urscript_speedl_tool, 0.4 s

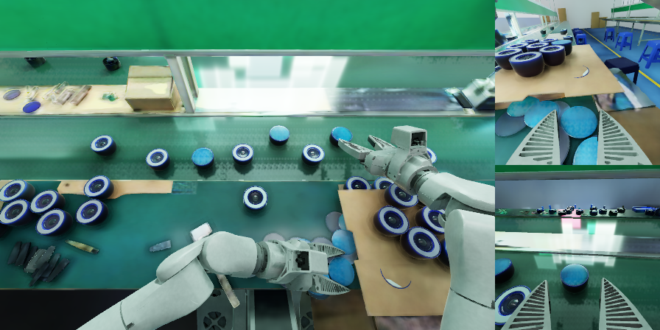R 339 509 401, -12 52 85, 99 1 14, 89. L 230 575 45, 86 50 -5, -8 5 -100, 71. Camera 593, 0 85 52, 100 0 0

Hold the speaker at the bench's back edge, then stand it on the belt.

speedl(in_tool([0.000, -0.001, 0.001, 0.00, 0.00, 0.00]), a=5) # right
rq_move(63) # right
speedl(in_tool([0.000, 0.000, 0.000, 0.00, 0.01, 0.01]), a=5) # left
rq_move(113) # left
